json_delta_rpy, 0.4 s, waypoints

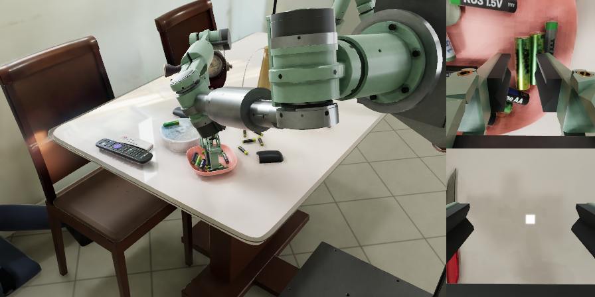R 401 -445 116, 26 1 -96, 1 -100 -1, 75. L 423 103 26, -31 19 -93, -79 49 37, 22. Camera -232 934 777, 50 -67 -55, -80 -60 0

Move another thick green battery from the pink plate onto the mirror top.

{"right": {"rotation": {"roll": 0.0, "pitch": -0.1, "yaw": -0.1}}, "left": {"position": {"x": 0.8, "y": 0.8, "z": 0.2}, "rotation": {"roll": 0.2, "pitch": 0.3, "yaw": 0.0}, "grip": 0.12}}
